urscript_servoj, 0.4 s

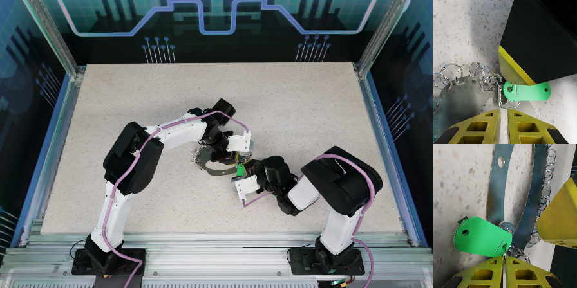R joints 34 103 18 54 -2 -88, 302 -97 18, 68 50 -53, 46 26 85, 3. L joints -40 126 92 -39 26 53, 317 -55 41, -9 -49 -86, -99 13 2, 7. Camera -159 -2 953, 50 1 -86, 0 -100 -1
servoj([0.5921, 1.8064, 0.3138, 0.9432, -0.0289, -1.5401]) # right
rq_move(247) # right
servoj([-0.6977, 2.2003, 1.6022, -0.6750, 0.4619, 0.9182]) # left
rq_move(236) # left

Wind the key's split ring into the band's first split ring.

servoj([0.5854, 1.8087, 0.3086, 0.9534, 0.0048, -1.5402]) # right
rq_move(255) # right
rq_move(235) # left
